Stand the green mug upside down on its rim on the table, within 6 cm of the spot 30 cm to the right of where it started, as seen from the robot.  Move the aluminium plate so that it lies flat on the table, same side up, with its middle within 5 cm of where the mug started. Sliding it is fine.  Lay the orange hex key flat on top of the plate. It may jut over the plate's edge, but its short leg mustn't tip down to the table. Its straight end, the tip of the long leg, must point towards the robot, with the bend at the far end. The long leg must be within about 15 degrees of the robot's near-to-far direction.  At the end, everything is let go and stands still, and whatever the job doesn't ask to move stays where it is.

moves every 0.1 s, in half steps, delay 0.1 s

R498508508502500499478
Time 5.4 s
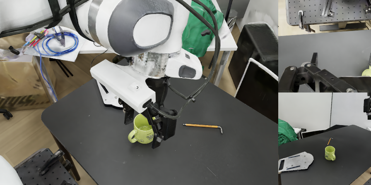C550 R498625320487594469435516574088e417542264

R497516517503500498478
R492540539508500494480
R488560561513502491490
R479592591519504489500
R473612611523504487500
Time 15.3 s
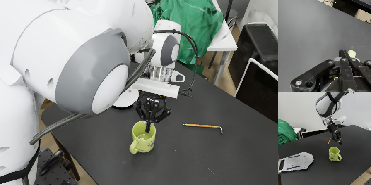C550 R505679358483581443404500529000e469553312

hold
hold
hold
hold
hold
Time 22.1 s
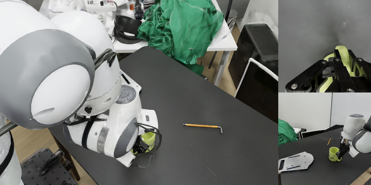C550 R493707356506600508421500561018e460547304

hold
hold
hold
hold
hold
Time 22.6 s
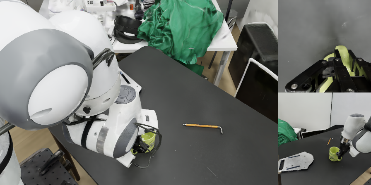C550 R493706356506600508421500562018e460546304

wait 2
R498494501
R498486501
R503468498497496502490
R508450494492494503490
R525434491477482513490
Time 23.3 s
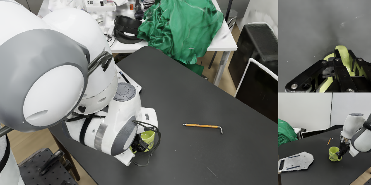C550 R492705356504600506421500561018e458545302

R540424488461472521490
R556420494450464526490
R563422501445462529490
R567436503441460530490
R572454503436458530490
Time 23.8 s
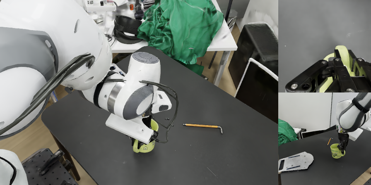C550 R498688351491596475410503543018e454544299

R573476504434458527490
R575494508430458525490
R576510509427458520490
R579518507426458515490
R583528505425460509490
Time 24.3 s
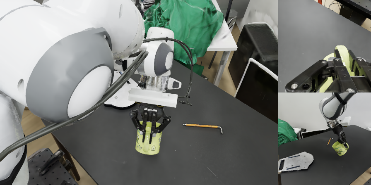C550 R505679348490578438402502518018e466551308

R584534504424460505490
R585542501422460499490
R584548500422458494490
R581556499423458489490
R578560498426458487490
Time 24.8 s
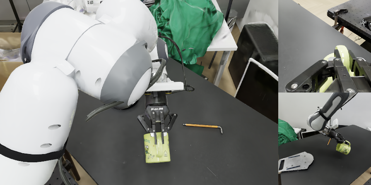C550 R515680346508543410400500491018e477569327

R568562501438466486490
R557560503451474487490
R544556504469484489490
R538550506480490492490
R532538505487494492490
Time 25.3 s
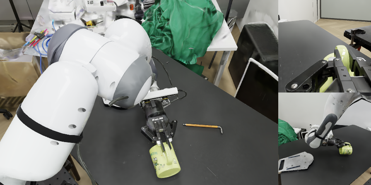C550 R521689345525515404403498474018e478588340

R529528504490494492490
R527520504492494491490
R526516502490494492490
R526514502490494492490
R524516501490494492490
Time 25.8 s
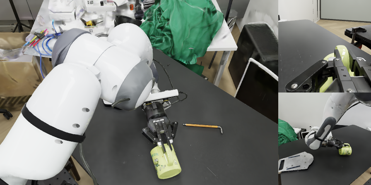C550 R522692346525515404403498475018e479592342

R523516499490494492490
R519516499491494494490
R512514499495496496490
R506510501
R502510503
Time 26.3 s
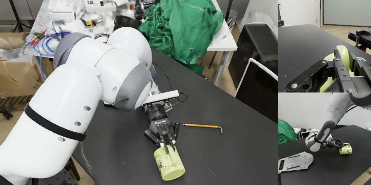C550 R525692346528509404404499472018e479595344

R503510501
R503510501
R503510501
R502510499
R502510499
R502510499
R502510499
R502506499503500501523
R501504497503500501523
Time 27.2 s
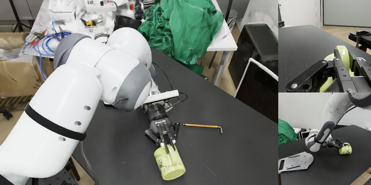C550 R525692346528508404404500472018e478595344

R499502498503500501523
R498498497500500500515
R497492495508500502506
R495488496515500504500
R496478493533500509500
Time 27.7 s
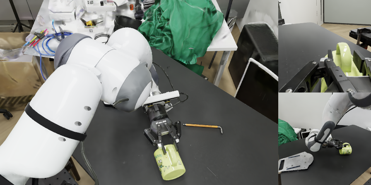C550 R526695347528512405404500471041e479592342

R491466489548500514500
R486458486558502519500
R479452480565502522500
R472454473566502523500
R467460469565502522500
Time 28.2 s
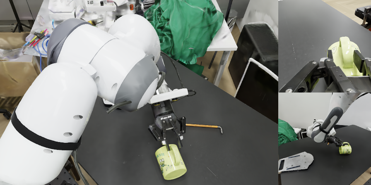C550 R530694349527542414404501471041e481579332

R463466467565502522500
R461472466565502522500
R461476466565502522500
R462476465562502521500
R463478467562502521500
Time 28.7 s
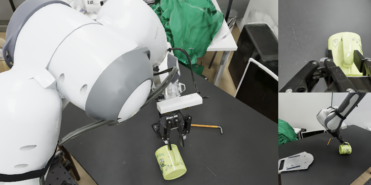C550 R530692349517581443404501472041e475557311

R463480469562500521500
R462484472563500518500
R464486471563502518500
R465488473563502518500
R468490473563502518500
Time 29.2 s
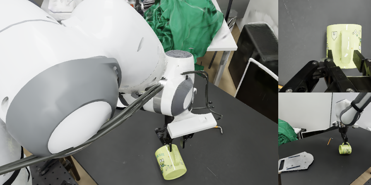C550 R529691348506597478404500472041e468548298

R472492476562500517500
R473496477560500515500
R474500479559500516500
R473502482559500516500
R477504487562500517500
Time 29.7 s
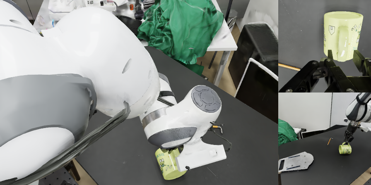C550 R528691347494598520404499473041e464544291

R479508490563498518500
R474512498558498519500
R478514507555498518500
R482512517544498516500
R487508523535498513500
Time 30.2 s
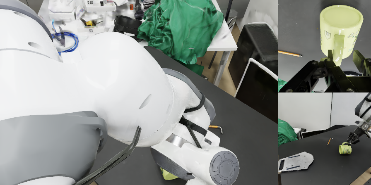C550 R527693342486585551404501473041e468546286

R488502525524498511500
R486496526517500508500
R484492523513500506500
R484490520511500505500
R483490518509500506460
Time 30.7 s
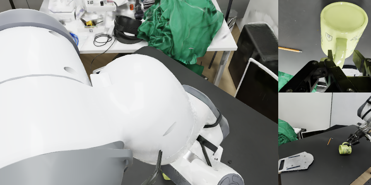C550 R527695343483579559404501472041e474548283

R487492513508500504460
R491494508504500502461
R495496503503500501471
R496498501500500500481
R496498501500500500483
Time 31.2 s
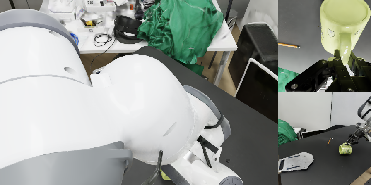C550 R526694345482577562404500472018e474548283

R496498498500500500483
R496498498500500500483
hold
hold
hold
